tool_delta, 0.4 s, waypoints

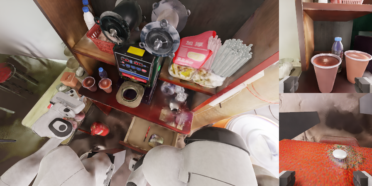R 66 874 -84, 33 89 33, -91 21 35, 78. L -415 684 309, 41 24 88, 91 0 -42, 77. Camera 991, 0 91 42, 100 0 0

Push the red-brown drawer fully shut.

R472505521500499500499 L500500500500500500501
